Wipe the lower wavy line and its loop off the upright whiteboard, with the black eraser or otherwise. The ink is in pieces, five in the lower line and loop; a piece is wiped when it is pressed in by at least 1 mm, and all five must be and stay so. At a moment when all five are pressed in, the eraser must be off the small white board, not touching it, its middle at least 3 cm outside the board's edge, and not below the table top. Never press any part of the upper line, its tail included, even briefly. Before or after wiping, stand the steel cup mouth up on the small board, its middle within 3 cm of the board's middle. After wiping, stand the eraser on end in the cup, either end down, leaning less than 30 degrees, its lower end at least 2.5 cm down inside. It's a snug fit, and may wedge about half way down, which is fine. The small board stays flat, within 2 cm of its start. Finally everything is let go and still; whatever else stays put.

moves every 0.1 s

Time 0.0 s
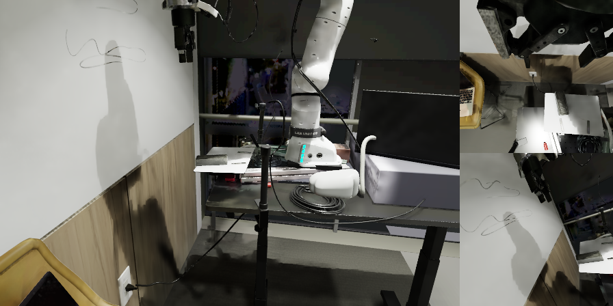C519 R465512512504600496487497401087e581442536

R503505507497496501500
R507510514495493503500
R512516525490488505500
R517520532487485507500
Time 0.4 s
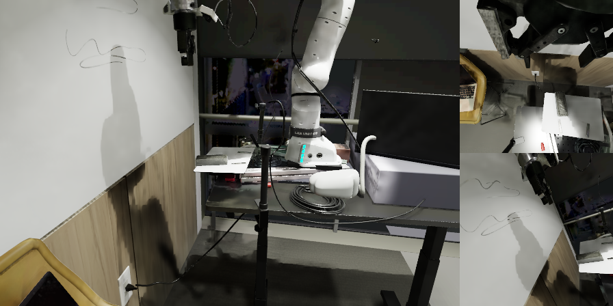C519 R466516517504600492494492400087e583442537

R517516527488487507500
R520517527488486508500
R520518526487484509500
R517515520489486509500
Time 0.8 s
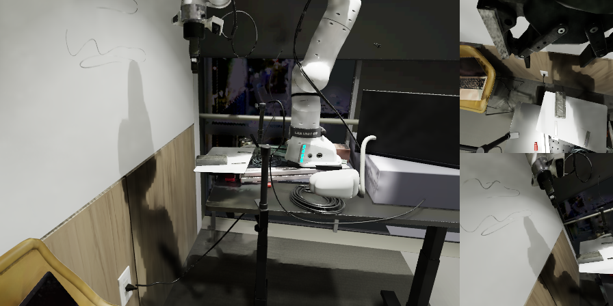C519 R470522527501598480509480402087e589443540

R518516523488485509500
R518518524487484509500
R515514519488486508500
R515516522487486509500
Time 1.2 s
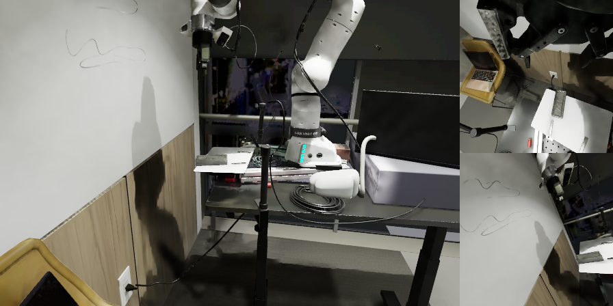C519 R476527536499595469524470408087e594443543

R515517524487484510500
R512514519489487509500
R513516522488486509500
R513517523487484509500
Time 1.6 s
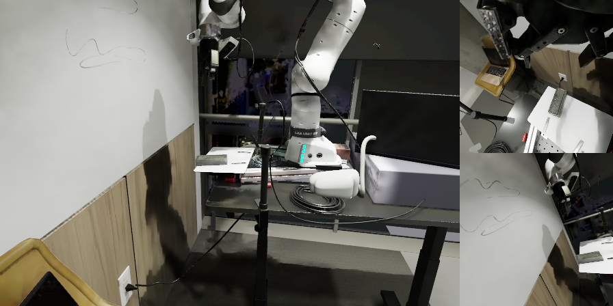C519 R480533544498591459539463416087e595444546

R510514519488486508500
R512516522487486507500
R513517524487484507500
R510515520488486506500
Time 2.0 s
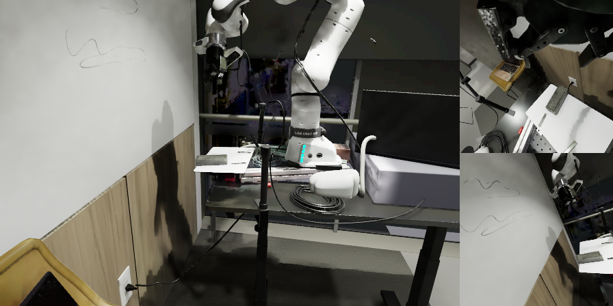C519 R485538553499586448553457427087e594444549

R510517523488485506500
R510518525487483507500
R506514522489485506500
R505515526488485506500
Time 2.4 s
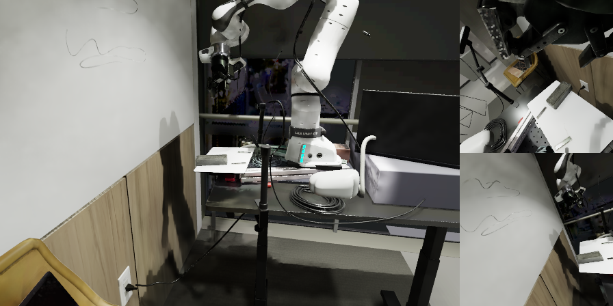C519 R491545560502579439566453441087e588443552

R506516530487483506500
R503513526489485505500
R503516530488484505500
R504518532487483506500
